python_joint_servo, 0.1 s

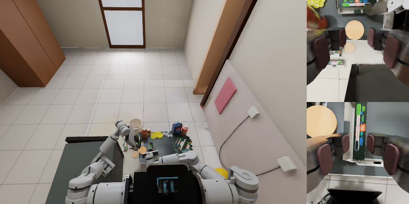R joints 144 -114 -21 60 38 -79 -88, 460 37 59, 41 -8 -91, 10 -99 13, 47. L joints -118 -86 130 -102 -35 107 35, 491 180 197, 1 -28 -96, -100 -3 -1, 57. Camera -86 66 1549, 65 -3 -76, -3 -100 2
right.servo_j([2.511, -1.992, -0.360, 1.046, 0.666, -1.374, -1.537])
right.gripper.move(0.047)
left.servo_j([-2.059, -1.504, 2.275, -1.780, -0.603, 1.869, 0.604])
left.gripper.move(0.057)

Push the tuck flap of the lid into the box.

right.servo_j([2.511, -1.993, -0.355, 1.042, 0.667, -1.369, -1.533])
right.gripper.move(0.046)
left.servo_j([-2.056, -1.505, 2.274, -1.778, -0.606, 1.868, 0.604])
